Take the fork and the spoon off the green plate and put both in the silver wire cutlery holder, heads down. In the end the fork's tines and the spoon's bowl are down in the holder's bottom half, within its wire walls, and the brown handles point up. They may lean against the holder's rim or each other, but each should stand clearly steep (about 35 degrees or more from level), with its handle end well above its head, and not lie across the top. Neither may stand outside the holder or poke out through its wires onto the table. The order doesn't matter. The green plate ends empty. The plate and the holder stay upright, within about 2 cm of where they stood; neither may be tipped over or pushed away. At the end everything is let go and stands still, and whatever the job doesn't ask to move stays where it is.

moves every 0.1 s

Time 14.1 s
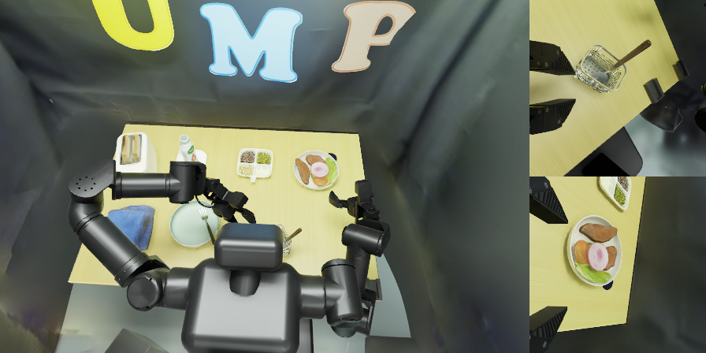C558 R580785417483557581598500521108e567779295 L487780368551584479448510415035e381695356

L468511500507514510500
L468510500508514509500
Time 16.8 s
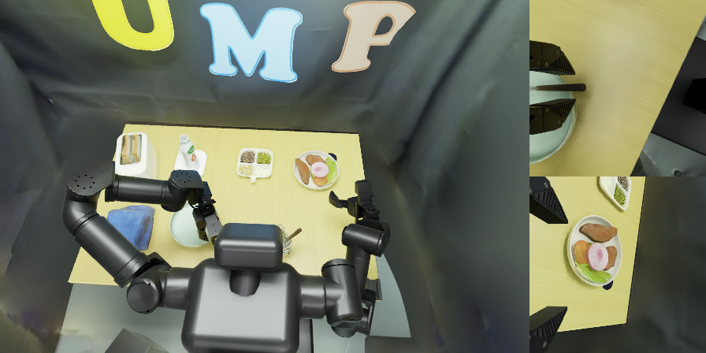C558 R580785417483557581598500521108e567779295 L451798369503600492408500462035e380691354

L500534496
L500529495
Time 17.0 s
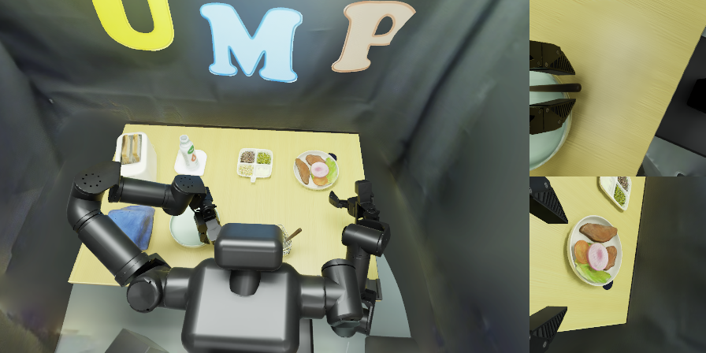C558 R580785417483557581598500521108e567779295 L451804368503600492408500462035e382693356

L500521496
L500513498
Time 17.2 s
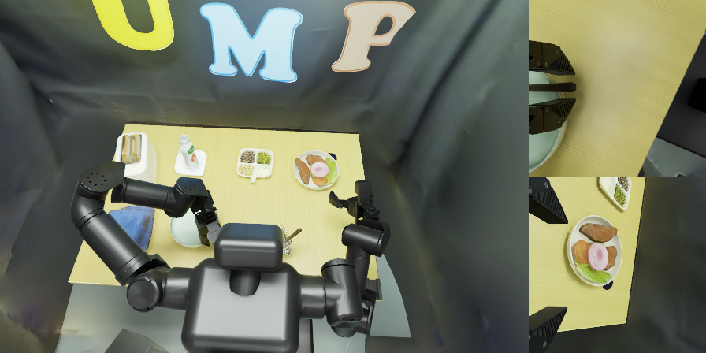C558 R580785417483557581598500521108e567779295 L451807367503600492408500462035e383694357

L500509499
L500505500500499500465
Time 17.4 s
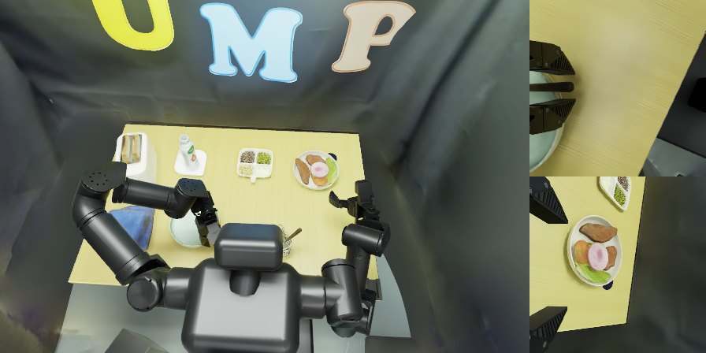C558 R580785417483557581598500521108e567779295 L451809367503600492408500462031e383695358

L500503500500499500465
L500501500500500500474
